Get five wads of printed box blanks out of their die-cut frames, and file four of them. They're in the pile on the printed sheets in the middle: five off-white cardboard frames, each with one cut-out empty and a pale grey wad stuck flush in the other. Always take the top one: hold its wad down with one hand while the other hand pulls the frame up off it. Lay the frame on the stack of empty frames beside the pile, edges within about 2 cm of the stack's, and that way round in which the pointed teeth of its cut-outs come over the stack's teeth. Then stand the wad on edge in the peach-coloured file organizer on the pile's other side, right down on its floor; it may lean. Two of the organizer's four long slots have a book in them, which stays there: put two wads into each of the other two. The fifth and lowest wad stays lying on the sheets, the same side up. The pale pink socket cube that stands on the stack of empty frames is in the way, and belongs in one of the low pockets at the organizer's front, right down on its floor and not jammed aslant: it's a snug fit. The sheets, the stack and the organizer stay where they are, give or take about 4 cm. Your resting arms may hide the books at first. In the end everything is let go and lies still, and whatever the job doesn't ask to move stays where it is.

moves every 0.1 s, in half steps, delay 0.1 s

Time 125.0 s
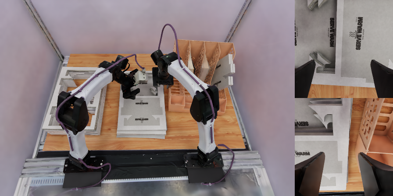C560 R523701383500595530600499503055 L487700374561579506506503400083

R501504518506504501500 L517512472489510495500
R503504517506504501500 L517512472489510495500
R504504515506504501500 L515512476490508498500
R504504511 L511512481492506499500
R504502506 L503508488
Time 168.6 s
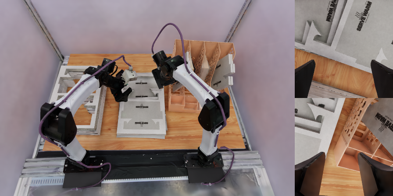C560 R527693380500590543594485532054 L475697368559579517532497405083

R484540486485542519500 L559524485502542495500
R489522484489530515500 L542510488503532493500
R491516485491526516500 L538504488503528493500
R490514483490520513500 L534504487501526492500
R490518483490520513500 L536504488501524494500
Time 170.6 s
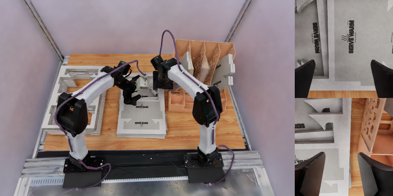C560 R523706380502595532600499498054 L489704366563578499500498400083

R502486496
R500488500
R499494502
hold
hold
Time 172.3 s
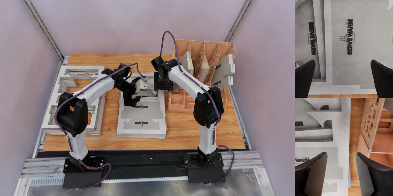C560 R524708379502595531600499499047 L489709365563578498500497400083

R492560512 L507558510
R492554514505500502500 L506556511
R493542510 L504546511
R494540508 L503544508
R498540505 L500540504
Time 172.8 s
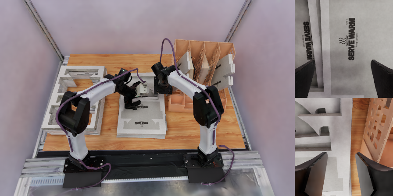C560 R524716379501595532600499498047 L490716365564577499499500400083

R498544504 L499542502
R502544501 L497540501494500504500
R502544501 L497540501494500504500
R502542501 L496540500494500504500
R500542500 L496540500
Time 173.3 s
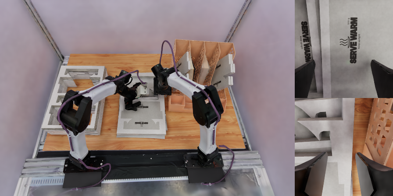C560 R524719380500594534600500498047 L490720366564577499499500400083

R501538498 L494536499
R503534499 L496532500
R503530497 L496526500
R503528499 L496524500
R503528497 L496522500
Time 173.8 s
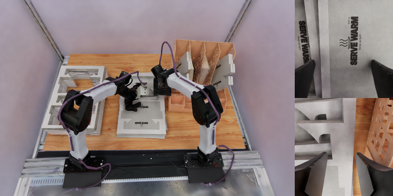C560 R523721380500594534600501499047 L490722366564577499499500400083

R503528497 L496524500
R504524495 L496522500
R502516496 L496520498
L496518498
L497516497
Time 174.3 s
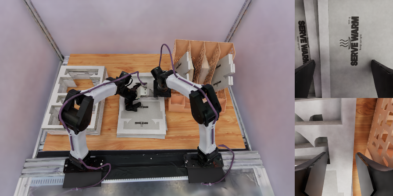C560 R524725379502595532600499498047 L490722366564577499499499400083

L496514498
L496514498
L496514498
L496512498
L496512498
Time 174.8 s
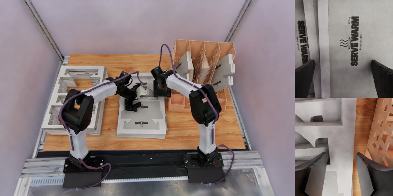C560 R524725380502595532600499498047 L490723366564577499499499400083

L496512498
L494512499
L496512500
L496512500
L496512498
R500498500500500500460 L494514499
R500498500500500500460 L492518499
R500498500499500502464 L492518499
R496498500501500503467 L494516499
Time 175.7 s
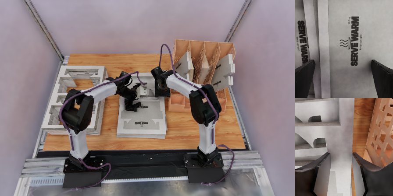C560 R524725380503595532600498498034 L490723366564577498499498400083

R496498500499500502467 L495516498
R496498500501500503467 L495516498
R496492500 L495516498
R496488500 L495516498
R496482500 L494516499
R496478500 L494516499
R496470500498500504490 L492518499
R496464500 L495516498
R496458500497500503490 L494516499
R493450501496500505490 L495508498
R492444503496498505490 L496498500
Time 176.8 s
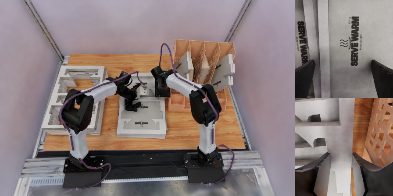C560 R525724379503595531600497498034 L490723366565576498499498400083

R492452503496498505490 L494498499
R492466503 L493498501
R492476503498498505490 L494498499
R492482503499498506490 L493498501
R489482506501498507490 L494498499
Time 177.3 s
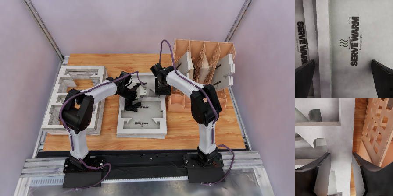C560 R525719378505596529600495498034 L490723366565576498499498400083

R487482510503498508490 L493498501
R487482510503498508490 L493498501
R488486508501498507490 L494498499
R494492504 L494498499
R497496501 L494500499
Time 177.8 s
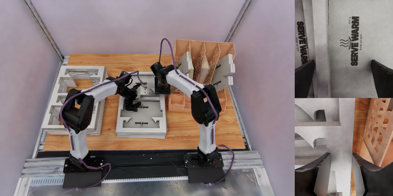C560 R524717380502595530600498499034 L490723366564577497499497400083

L495498502
L495498502
L497498503
hold
hold
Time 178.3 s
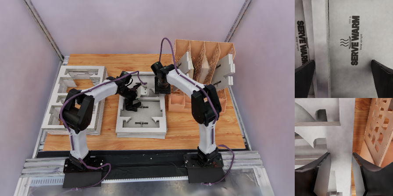C560 R524717379501596529600499499034 L490723366564577498499498400083

L500478504
R502502501502500501490 L501460507
L501450507
L509458515
R502502501501500503490 L514468522501502492500
R502504501 L517476525502502490500
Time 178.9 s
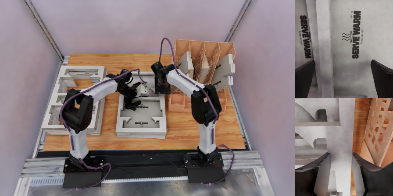C560 R524717379501596529600499499034 L488720367559580498500497400083

R504504502 L517488525500502489500
R503504499 L514494522498500490500
R504504495 L514492524498500490500
R502502495 L514486524499498488500
R502498496 L513488519501500487489
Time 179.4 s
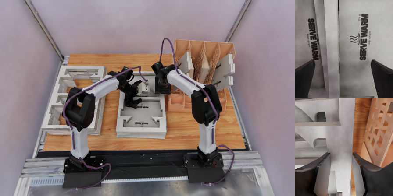C560 R524718380501596529600500499034 L489720370559581497498498400083

R500494500 L512492512500500489489
R500494500 L513492510500500489469
R500494500 L514492508499500488476
R500494500 L514490508499500487483
R500494500 L513488510501500487500
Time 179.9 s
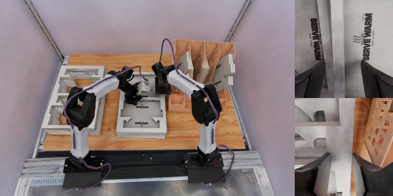C560 R524719380501596529600499499034 L489720371559581497498498400051

R500494500 L514486508501500487500
R500494500 L514486508501498487500
R500494500 L514486508501498487500
R500496500 L515486506501500487460
L514488504500500489460
L511492500499500493460
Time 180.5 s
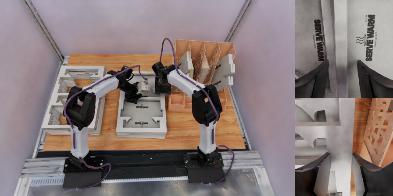C560 R524718380500596529600500499034 L490720372561579498499499400027

L507494499497500497487
L507494499497500497489
L505494498497500497489
L505494498499500497489
L505494498
L505494498
L505496498
L505496498
L505496498
L505496498
L505496498
L504496500
L504496500
L504496500
L504496500
L504496500
L502496501
L502496501
L502496501
L502496501
L502496501
L502496501
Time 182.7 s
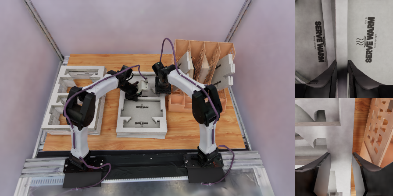C560 R524718380500596529600500499034 L490719372562578498499498400012

R500500500502500501519 L502496501
R500500500502500501519 L502496501
R500500500502500501518
R503502499 L497502503
R506504496 L492506503
R506506496 L492506503
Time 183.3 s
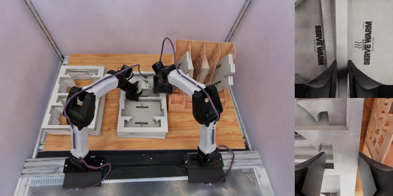C560 R523717380498595530600502500051 L491718372564577497499497400012

R506504496 L492506503
R503474497 L492506503
R503440497 L492506503
R503412499 L492506503
R504374500505500502500 L492466503
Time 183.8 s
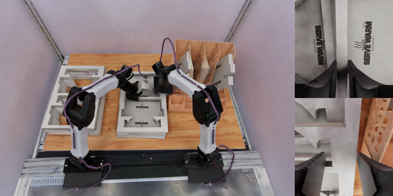C560 R524715379499596529600501500051 L491718372564577497499497400012

R510354493509500504500 L492426503503498503490
R517348481507500503500 L495386502501496503490
R521346478505500502500 L496360500
R523352477504500502500 L491356490501492503490
R526360476503500499500 L487360479498490504490
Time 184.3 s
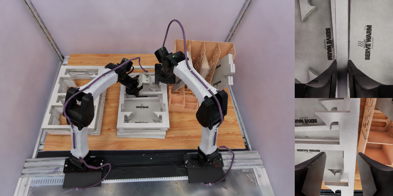C560 R523688381493592539600507500051 L492705375564577499499500400012

R525412468497490497500 L476392470494478504490
R521466463492480492500 L470420469494466504490
R517522462484470486500 L457452468494452504490
R511528465488464488500 L449470471494444504490
R507514470494460493500 L446482483497438503490
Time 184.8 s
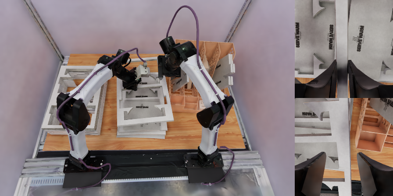C560 R525673377490591541599508507051 L489690372563577507513498401012

R502502475499458497500 L448482499502436501490
R498494479504456500500 L448482508507434499490
R494496484504456500500 L444482512507430499490
R494502484504456500500 L439480514510428498490
R491502485504456500500 L437480518512426499490
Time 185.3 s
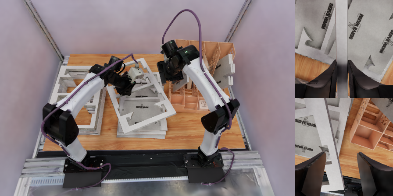C560 R527673372485592537596506526051 L481690366556580520540495408012

R489504484504456502505 L438482521512426499490
R489502484504456502505 L438482521512426499490
R489502484504456502505 L440482526512426499490
R489502484504456502500 L438484525513426499490
R490502483504454502500 L439484528513426499490
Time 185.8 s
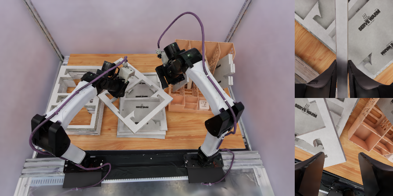C560 R526673367476591533587505549056 L471690365542582540573496431012

R490502483504454502500 L439484528515426500490
R488504482504454502500 L441484529515424500490
R488504482502456501500 L440484530516424498490
R488504482502456501500 L441484529516424498490
R489504480502456501500 L441484529517424501490
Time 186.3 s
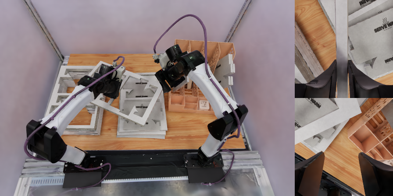C560 R526673364469591529574504567056 L462690365523582551592498461012

R491506476502454501500 L442482527517424501490
R490506474500454500500 L440484526516422503490
R491504472500454500505 L440484522515422505490
R489506471499454502505 L437486518513422506490
R489508466497452501505 L437486518512422508490
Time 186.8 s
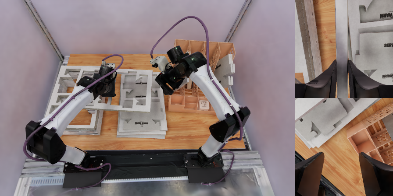C560 R526673361463590524558502582059 L455690366503582558600498497012

R489508465497452501500 L436484520512422508490
R489506465497452501500 L438484525514422508490
R490508463496452498500 L435486524513422510490
R491508461496452498500 L434488521512422512490
R489510460496452500500 L431488517511422514490
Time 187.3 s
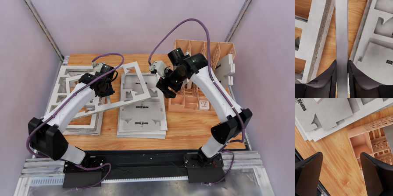C560 R526673357459590517538500593062 L449690367483582554594498533012

R491510461496454500500 L425488517512422516490
R491508461496454500500 L418488516512422518490
R491508461496454500500 L411488513512422518490
R489508460494452499500 L407488511509422519490
R489538466493464501500 L404488510508426521490
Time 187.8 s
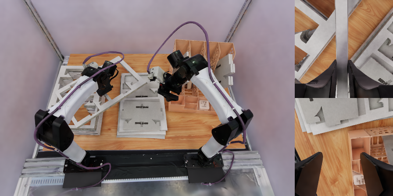C560 R525673353457590509516498599062 L443691368465583543576498565012

R488568473493474501500 L403488507507428523490
R487572479493484501500 L412490505506442525490
R480574496496488505500 L403492501506444527490
R471572507501490507500 L394492501504446526490
R473564506501492507500 L400490504504452526490
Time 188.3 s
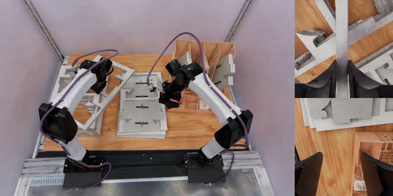C560 R526685348459591501505501600062 L434691369454584528550498587012

R474568504501492507500 L393490505503452528490
R473562508502494510500 L398492503500458529490
R475562506503494508500 L401492502500460529490
R476544505501494507500 L415490499499470528490
R475536506501494507500 L425488495498476530490
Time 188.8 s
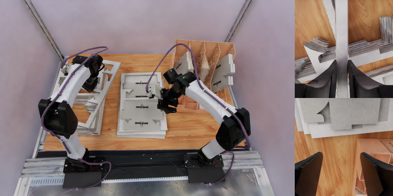C560 R525698348459591501504501600062 L422692372449584517528497596012

R478532505501496507500 L438486492498484530490
R482536501498496505500 L442486494498486530490
R484534497496496505500 L440486493496486529490
R484528497496496505500 L438486492496486529490
R482526496496496505500 L440486493496486529490
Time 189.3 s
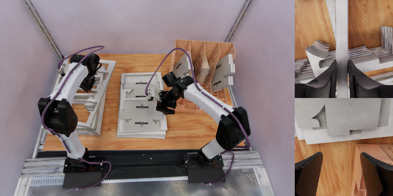C560 R524703349457590503504499600062 L419693372448584514521497598012

R484528493494496504500 L441488491496488529490
R484528493494496504500 L442486492496488529490
R486528492494496504500 L444488493496488529490
R486522492493496501500 L447486492496490529490
R486516492493496501500 L449486492496492529490
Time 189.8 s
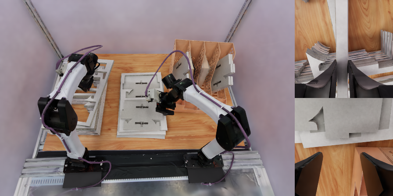C560 R524706349457590503503498600062 L418693372447584512518497598012

R488512492493496501500 L449486491496492529490
R488512492492496503500 L449486491496492529490
R490512493493498501500 L449486491496492529490
R490512493493498501500 L451486491497494527490
R490512493493498501500 L459486493498496525490
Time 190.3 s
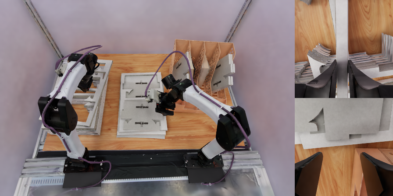C560 R523707349456590503503498600062 L416693372445583510516499599012

R492512494493498501500 L469486497499498522490
R495510496493498501500 L477488498501500518490
R496504498 L484490502501500513490
L490494502500500509490
L495496502
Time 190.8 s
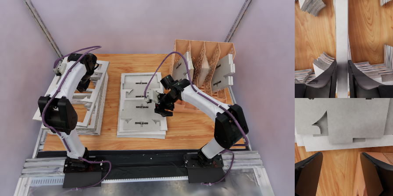C560 R522709348456590499502501600062 L411691371438578508514501599012

R501496503
R501496503
R501496503
R501496503
R501496503
R501496503
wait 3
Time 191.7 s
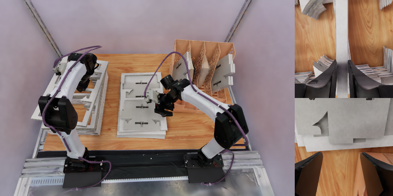C560 R522709348455589499502502600062 L411691371436577508514501599012

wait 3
R505530498502500496500 L500512500501496498490
R508558497501502494500 L496520500503492499490
R511570496501502494500 L496524500503492499490
R513582495499502493500 L493534501503488499490
R510572502502502495500 L489542500501486498490
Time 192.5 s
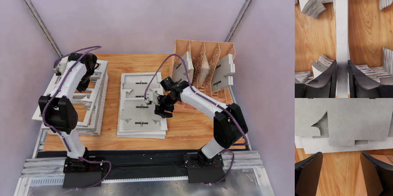C560 R522713347456590498502503600062 L411691371436577508512500599012

R506556505506502496500 L489540500501486498490
R502546505506502496500 L487544501501484498490
R500540504506502496500 L487542501503484499490
R501536503504502495500 L487538499503486499490
R501536498 L490538498503488499490
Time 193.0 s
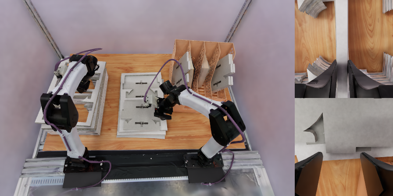C560 R522720348456590499501502600062 L409696372436577504506500600012

R502536496501502494500 L493534497501492498490
R502536495501504494500 L495532498501494498490
R505532494501504494500 L495534498
R510526493501504494500 L494536495
R510522493501504494500 L494534495
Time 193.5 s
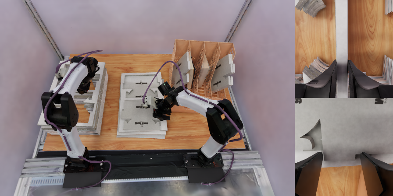C560 R520723348456590499501501600062 L409699372436577503503499600012

R510520493501502494500 L494528495
R511520494501502494500 L495522498
R512518492499502493500 L495518498
R510516491498502495500 L495518496
R510512491498502495500 L494518493
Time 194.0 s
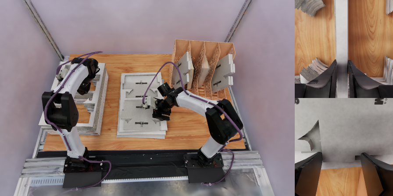C560 R520724349456590501502500600062 L409701372436577503503499600012

R506508492 L494516493
L494516493
L497510497
L502504501
hold
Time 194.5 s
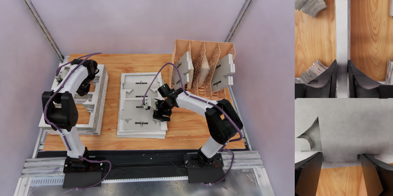C560 R521726348458591501502500600062 L408703371436577501501500600012

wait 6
R501500498497500501494 L503500499500500500529
R501500498497500501494 L503500499500500500529
R501500498497500501488 L503500499500500500526
R500500500497500501488
R500500500500500500488
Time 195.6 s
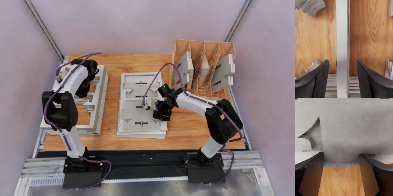C560 R521726348458591501502501600053 L408703372436577501501499600040

R499500502500500500488
R499500502500500500488
R499500502500500500488
R499500502500500500488
R499500502500500500488
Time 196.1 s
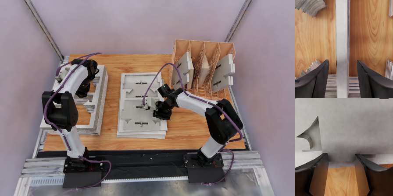C560 R521726348458591500502501600040 L408703372436577501500499600040

R499500502500500500494
R499500502500500500494
R499500502500500500494 L499480497
R499500502500500500504 L499460497
R498482504 L500434489506500501500
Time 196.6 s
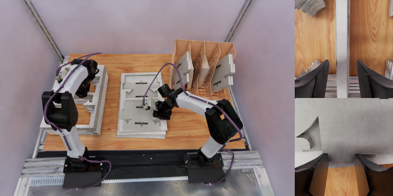C560 R521726348458591500503501600040 L408703372436577501500499600040

R498466504 L501412478513502501500
R492434508502500510500 L501398459518502504500
R484400511505500518500 L499378449526500505500
R476376514508500526500 L499402458522500505500
R467356516513498534500 L498440471513500506500
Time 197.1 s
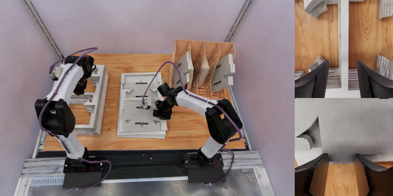C560 R522723347460592497503504600040 L408688369436576509501488599040

R463360519514498537500 L496478485
R461358520518498539500 L496496494
R461358520518498539500 L498498495
R464364521519498537500 L498498495
R468354523526498536500 L498498495
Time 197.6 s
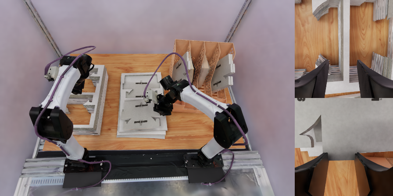C560 R519708347452588498503504600041 L408683366435575513501484599040

R473350525529498533500 L497498497
R478350525533498530500
R481370522530498526500
R484382521529498524500
R487390520528498521500
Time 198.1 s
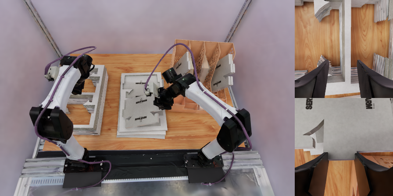C560 R517694349445584503502498600041 L408683366434574512501485599040

R486390522530498520500
R486392522530498520500
R488398521530498520500
R488402521530498520500
R488402521533498519500
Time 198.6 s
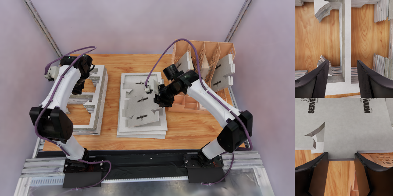C560 R517688350444583504502496600041 L408683366434574512501485599040

R488402523533498519500
R489400524535498520500
R491402525535498520500
R492410523533498519500
R490414522531498518500
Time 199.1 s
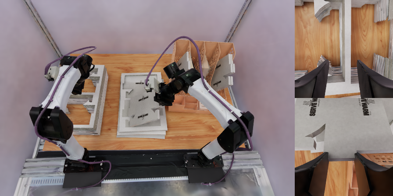C560 R517685350443582506502494600041 L408683366434574512501485599040

R490416522531498518500
R490418522531498518500
R490420522531498518500
R488420521531498518500
R489426519529498517500
